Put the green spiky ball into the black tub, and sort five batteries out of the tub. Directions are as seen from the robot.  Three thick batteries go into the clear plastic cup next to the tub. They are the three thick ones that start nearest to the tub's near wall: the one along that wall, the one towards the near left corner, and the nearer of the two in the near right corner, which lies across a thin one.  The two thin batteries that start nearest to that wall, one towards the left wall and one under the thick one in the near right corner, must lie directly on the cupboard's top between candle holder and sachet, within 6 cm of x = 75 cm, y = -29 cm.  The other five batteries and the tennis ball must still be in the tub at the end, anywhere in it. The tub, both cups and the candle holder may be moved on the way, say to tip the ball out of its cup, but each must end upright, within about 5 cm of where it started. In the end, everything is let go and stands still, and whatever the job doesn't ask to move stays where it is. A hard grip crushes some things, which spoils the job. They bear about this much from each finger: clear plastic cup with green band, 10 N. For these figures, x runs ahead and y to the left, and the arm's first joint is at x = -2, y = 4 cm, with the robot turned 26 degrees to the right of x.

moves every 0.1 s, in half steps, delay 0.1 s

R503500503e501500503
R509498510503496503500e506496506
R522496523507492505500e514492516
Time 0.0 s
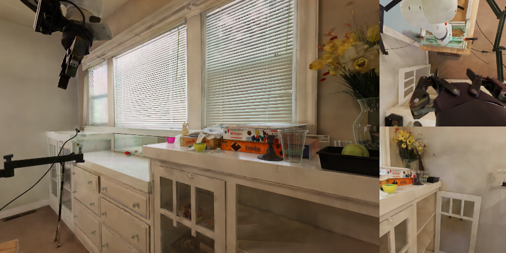C502 R419479374494594465429521567089e370418293

R538492541510486508500e525488526
R560488558516480510500e539484540
R580482573519474513500e553478553
R601480585521470514500e566476564
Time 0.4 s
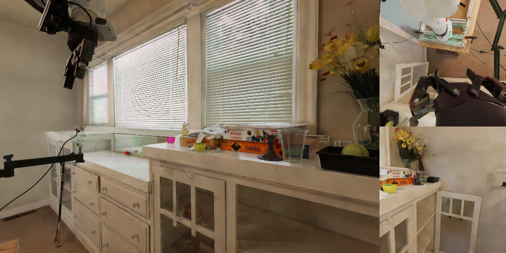C502 R424479380494595470423515562089e373417296

R619480594522466514500e577476575
R640482601525464513500e590478581
R660486604526460511500e600482587
R679490605529458508500e610488591
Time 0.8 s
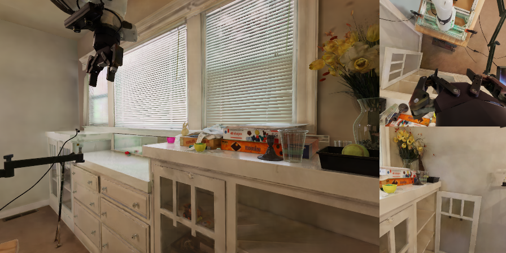C502 R438477391492598481414504552089e381415302

R697494601528456504500e618496591
R715500594528454499500e626504592
R731508585527452495500e633514592
R747516576527452491500e638526590
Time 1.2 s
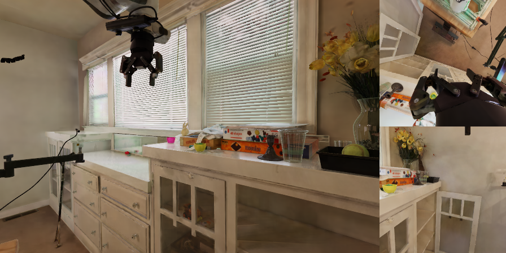C502 R469478405493600496405495530089e398414315

R758526563524452487500e640536589
R765534549519450481500e642548583
R768542535517450476500e642558577
R773548515514452473500e643568569
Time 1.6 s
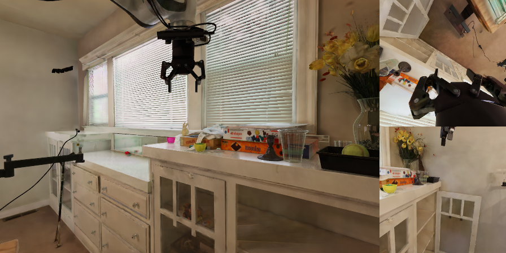C502 R505484411500600508400500507089e416419325

R773554498509452469500e640578559
R768560482506452466500e635586551
R761564466500452464500e629592544
R748566453496454463500e622598538
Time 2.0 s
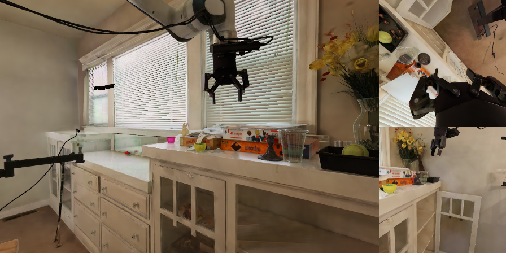C502 R543494407512598514402514485089e433429332

R735566444491456461500e614602531
R718564438486456461500e606604523
R700562434484458462500e596606517
R682558432483460464500e587604512
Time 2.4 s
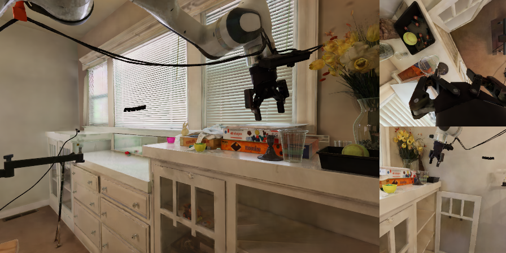C502 R573506397526596513411529464089e448441334

R665552432480462467500e578602509
R646546436479464469500e568596505
R627538444480468472500e559590502
R609532450482472474500e549580501
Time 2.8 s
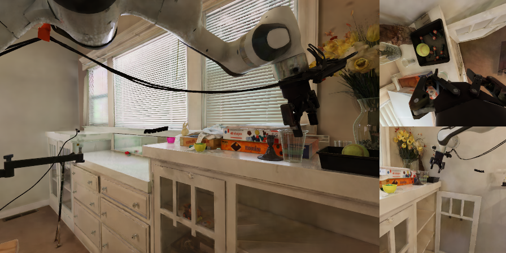C502 R593516386536593510423536447089e457452335

R591524459483476477500e540570500
R573514469486480480500e532558501
R554504479490486486500e523544502
R538494490493490489500e515530501
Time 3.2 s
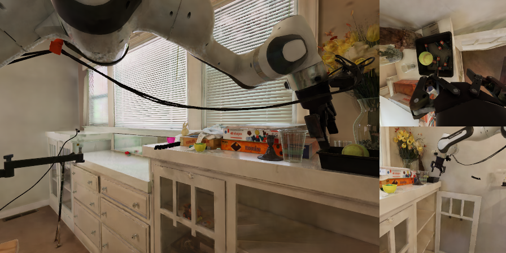C502 R602522380542591508431537438089e462459334

R529488498496494492500
R522486499498496493500
R520488499498496493500
R516490497498496495500
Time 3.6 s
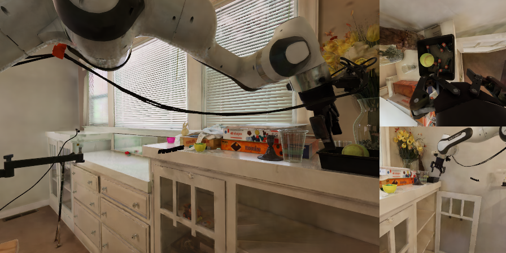C502 R604521380543590508432538437089e463461335

R517490495498496495500
R514492497
R512496496
R507498498
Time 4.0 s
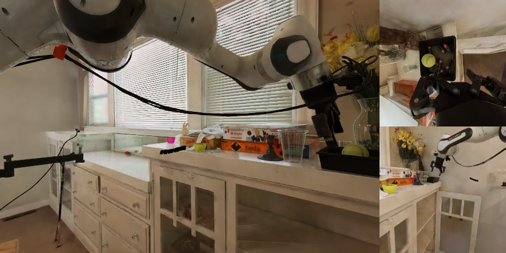C502 R605520380544589508434538436089e463462335

hold
hold
hold
hold
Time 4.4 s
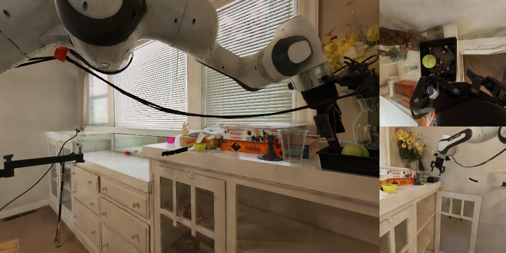C502 R606520379545589507434539435089e464463335

hold
R505514493500500500460
R511530487500500500460
R517540483500500500460
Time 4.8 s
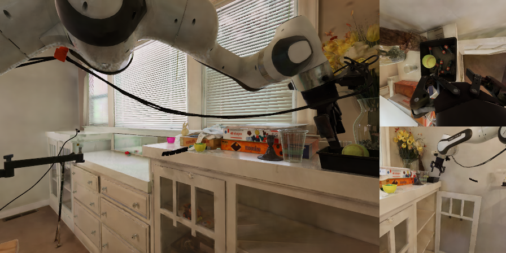C502 R606521379545589507434538435076e464464334

R519544481500500500464
R521538484503500499474
R519530490503498499484
R515522495503498499494
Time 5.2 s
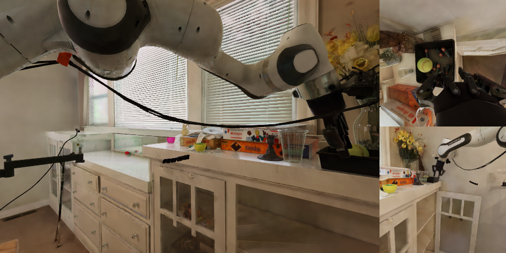C502 R608527376545589506434538435043e466467334

R511516498
R510514502
R508514501
R509516499
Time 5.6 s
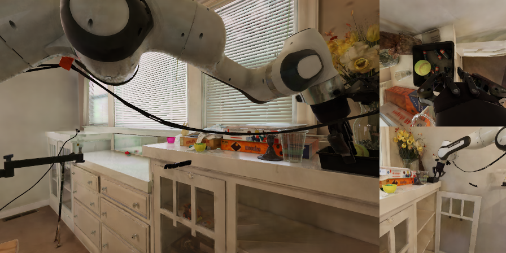C502 R610530374545589506435538434040e467470333

R508512501
R506508502
R504504506
R502500507
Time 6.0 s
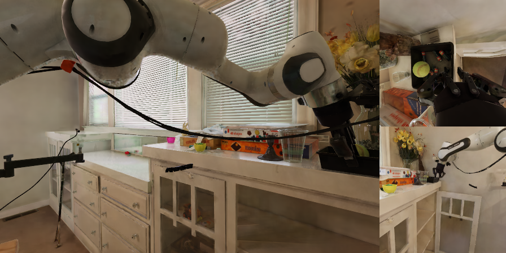C502 R611532373545589506435538434040e467471333

R502500507
R500500506
R500500506
R500500506
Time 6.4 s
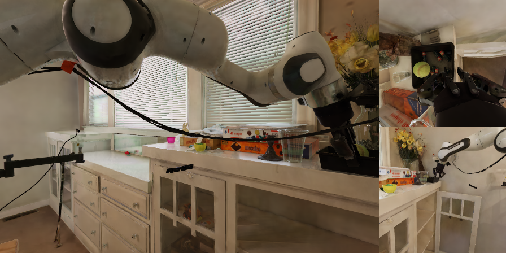C502 R611531374546589506435538434040e468472333

R498500506
R499500504
hold
hold
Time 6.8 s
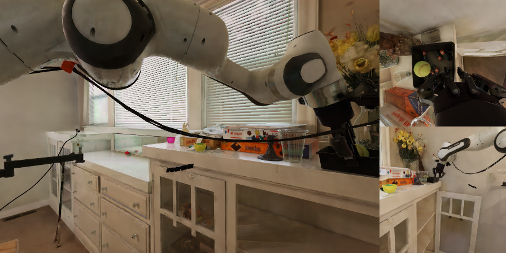C502 R611531374545589508435539435040e468472333

hold
hold
R500500500500500500460
R500500500500500500460
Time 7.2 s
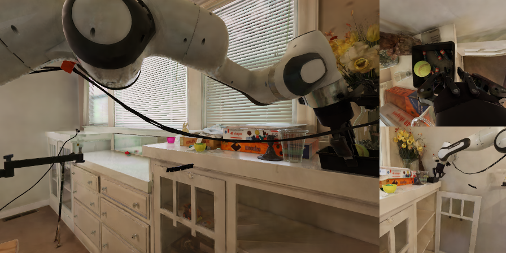C502 R611531374545589508435539435037e468472333

R500500500500500500463
R500500500500500500473
R500500500500500500483
R500500500500500500491
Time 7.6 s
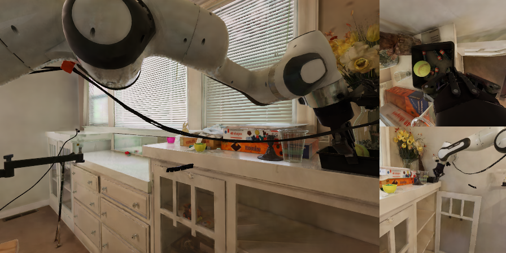C502 R611532374545589508435539435009e468472333

R500500500500500500491
R500500500500500500491
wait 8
R496486494
R491474490
R477470475
R466468460
R447466441
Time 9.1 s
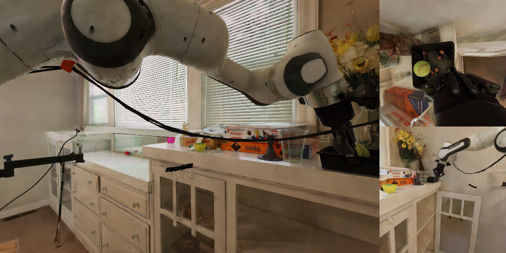C502 R611531373546589508435539435009e467469332

R429464426
R423466430
R411468428
R405470428
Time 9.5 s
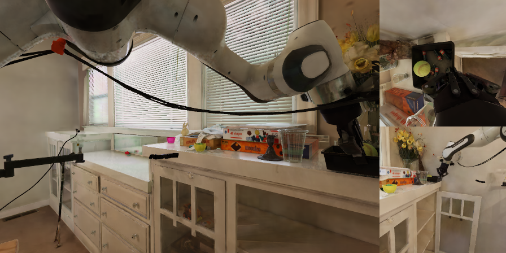C502 R607529363546588507435539435009e462457328

R399470425
R411474440
R408472442
R405472440
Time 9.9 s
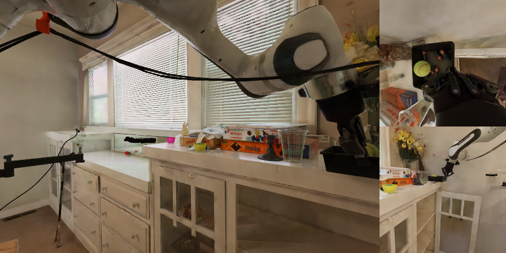C502 R599528353545589507435539435009e456446324

R400472436
R388472440502498501491
R378470450
R391472467
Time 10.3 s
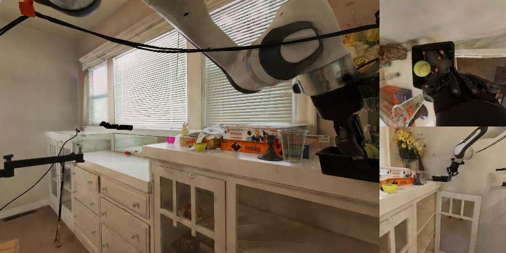C502 R589527344545589507435538435009e449437321

R385472488502496501491
R381474506
R397476510
R396476522503496499491
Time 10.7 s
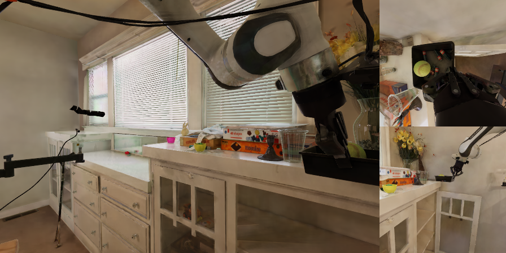C502 R577526344544589508436538434009e441429318

R396478535501496498491
R392478546501496498491
R389480554501496498491
R390480556499498497491
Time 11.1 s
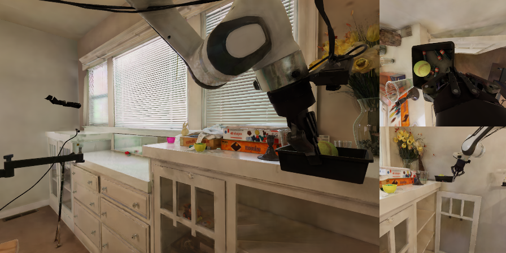C502 R567525350543589511438538432009e434425318

R391478554499498497491
R412480536
R415480535
R415480535499502496491
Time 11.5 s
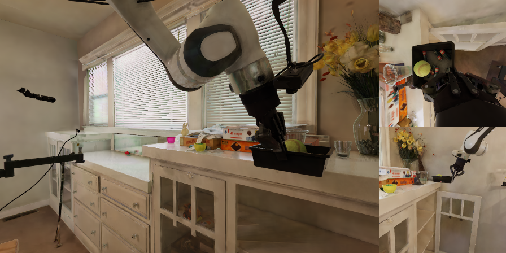C502 R554525360542590512440538429009e426421319

R410480544499500496491
R421480537
R418480539
R416480540501500496491
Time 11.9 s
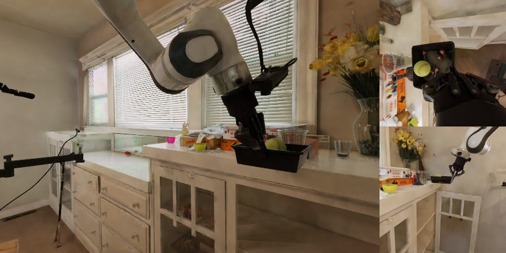C502 R545525367542590512442537428009e421419318

R409480546
R423482536
R421480537501500496491
R419482537
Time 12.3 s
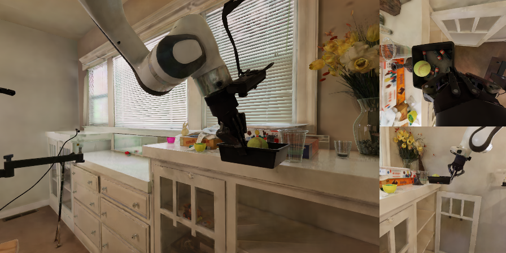C502 R537525375542590513443537427009e417418318

R412482543501500496491
R426482533
R423482536
R421482535502500494491
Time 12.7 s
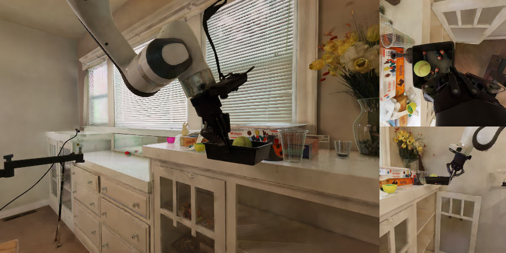C502 R527524383541590515445537426009e412416318

R414482543
R427482531
R426482533499500496491
R424482534
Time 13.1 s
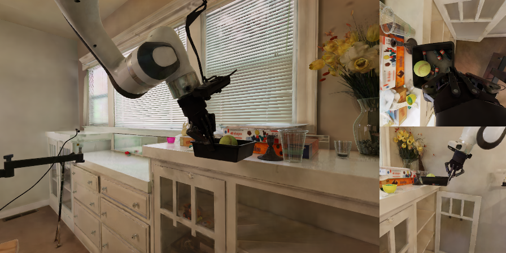C502 R518524390541590516446538425009e409416318

R417484540499500496491
R428484527
R427484527
R427484527499502497491
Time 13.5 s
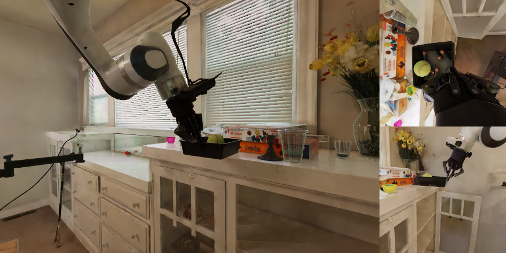C502 R508524400541589518448539424009e406415318

R419484535497500497491
R432484524
R429482526
R429482526498502495491
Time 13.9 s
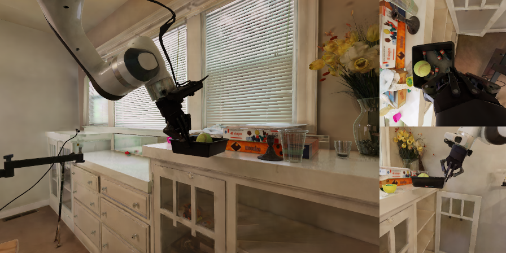C502 R498524408540590519450538422009e403415318

R423484532
R437484522498502495491
R434484523
R434484525498502495491
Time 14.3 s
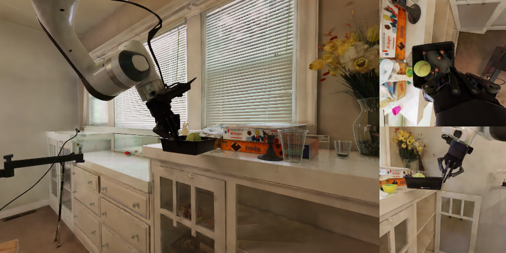C502 R489524415540590519452538421009e401415319

R429484532498502493491
R442484524498502493491
R442482526498502493491
R442480530498502493491
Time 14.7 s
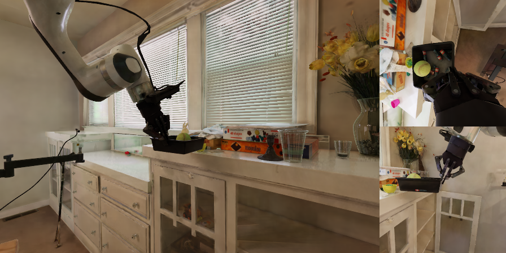C502 R478524422539590521454538420009e400415320

R435480538498502493491
R449480529498504493491
R449480535498504493491
R450482539498502493491
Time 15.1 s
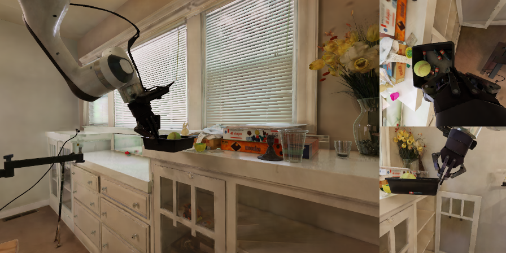C502 R470524428539590521455538419009e398415320

R444484548498502495491
R456488539
R456490546499502496491
R456492550500502494491
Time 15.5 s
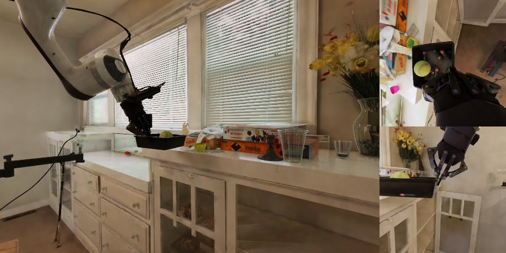C502 R459522436538590522457538418009e398415322

R452492557498502493491
R462492546498502495491
R469492544498502495491
R478490539500504494491
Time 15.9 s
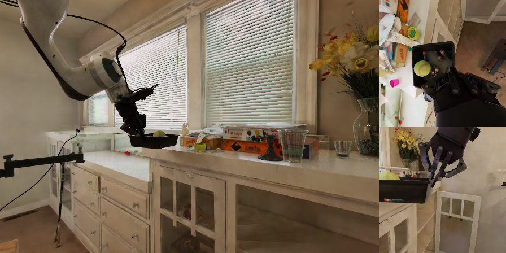C502 R451523444537590522459538417009e400416326

R483490534500504494491
R485492531500504494491
R489492526498504493491
R493490521498506493491
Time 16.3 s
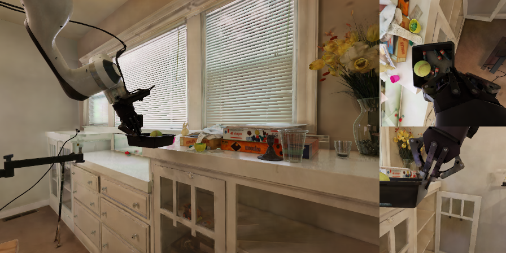C502 R447523449537590523459538417009e402417328

R494490517498506493491
R496488516501506492491
R497488514501504492491
R498488512501504492491
